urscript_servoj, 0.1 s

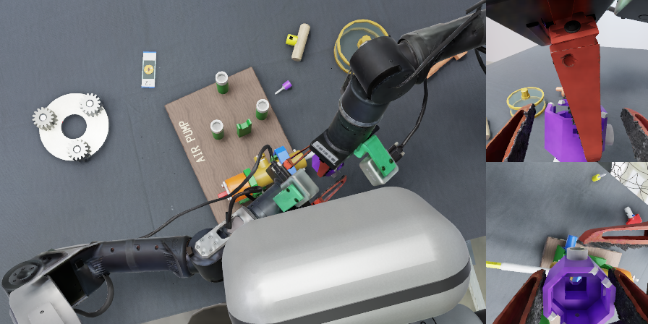R joints 36 144 -50 10 -76 -114, 277 -100 189, -31 23 -92, -41 84 35, 43. L joints 8 151 -42 114 41 -57, 272 -92 193, 41 -91 -9, -91 -40 -7, 62. Camera 166 75 1037, 17 -5 -98, -26 -96 0
servoj([0.6329, 2.5203, -0.8689, 0.1811, -1.3305, -1.9954]) # right
rq_move(136) # right
servoj([0.1434, 2.6366, -0.7364, 1.9895, 0.7157, -0.9994]) # left
rq_move(82) # left

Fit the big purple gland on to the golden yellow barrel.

rq_move(255) # right
servoj([0.1335, 2.6510, -0.7529, 1.9888, 0.7175, -1.0051]) # left
rq_move(80) # left
